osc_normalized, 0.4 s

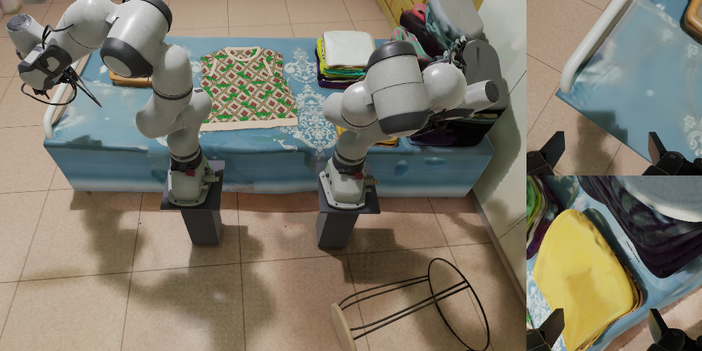R 172 -581 176, 50 24 -83, -55 -66 -52, 88. L 175 778 280, 26 18 -95, 57 -82 0, 88. Camera -839 0 1162, 59 1 -81, 2 -100 0

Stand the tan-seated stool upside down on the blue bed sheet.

[-0.297, -0.091, -0.175, 0.058, -0.016, -0.204, -1.00, -0.322, 0.009, 0.170, 0.002, 0.004, 0.157, -1.00]
